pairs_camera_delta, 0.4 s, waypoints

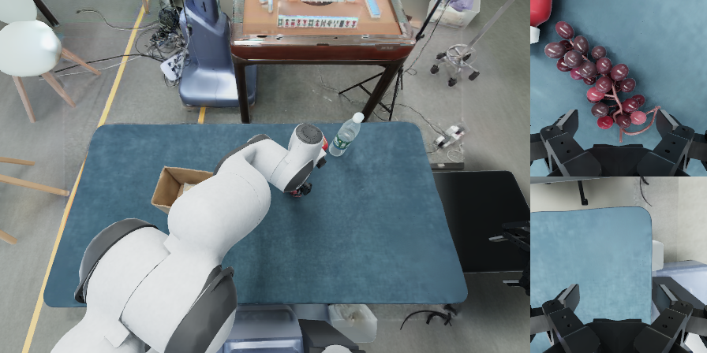R 548 193 545, -1 42 91, -6 91 -42, 85. L 103 23 881, -2 40 92, 61 73 -30, 85. Camera 874, 1 -39 -92

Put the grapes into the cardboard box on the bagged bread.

R: position x=+0 y=+0 z=+0 | L: position x=+5 y=+4 z=+25 rotation rx=+0.8 ry=+0.6 rz=-0.4
